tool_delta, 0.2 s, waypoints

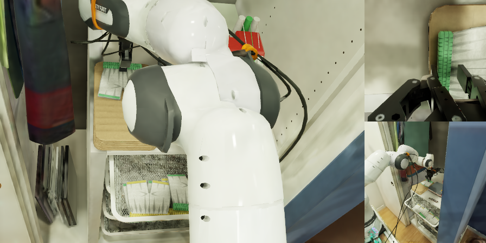R 7 847 768, -1 100 -2, 10 -2 -99, 33. Camera 885, 17 81 57, 98 -20 0

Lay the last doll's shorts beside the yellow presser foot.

R500497504501500500501
